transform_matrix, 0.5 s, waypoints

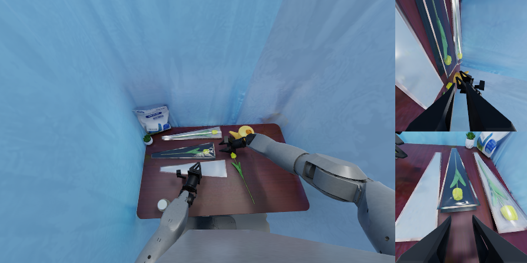R 571 -88 71, 7 80 -60, 100 -3 7, 43. L 436 57 118, 91 -30 -29, 31 3 95, 21. Base. Head 0 60. Camera 161 59 965, 51 0 -86, 0 -100 -1
right matrix: -0.032 0.997 0.066 0.571 0.599 -0.033 0.800 -0.088 0.800 0.065 -0.597 0.071; gripper: 0.043
left matrix: 0.280 0.312 0.908 0.436 0.953 0.026 -0.303 0.057 -0.118 0.950 -0.290 0.118; gripper: 0.021
base: 0.000 0.000 0.000
head: 0.000 1.042

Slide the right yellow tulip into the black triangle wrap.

left matrix: 0.280 0.313 0.908 0.434 0.953 0.021 -0.301 0.056 -0.114 0.950 -0.292 0.118; gripper: 0.022
